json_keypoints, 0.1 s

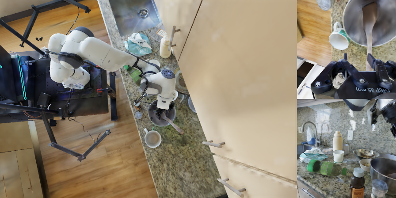R 594 -399 249, -9 -51 -85, 90 32 -29, 55. Camera 505 -485 1372, 1 18 -98, 99 -12 -1
{"arm": {"points": [604.9, -337.4, 351.0, 559.8, -411.1, 259.6, 627.6, -386.8, 237.6]}}

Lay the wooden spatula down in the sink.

{"arm": {"points": [620.5, -366.1, 350.6, 592.1, -435.1, 249.4, 657.4, -400.7, 235.4]}}
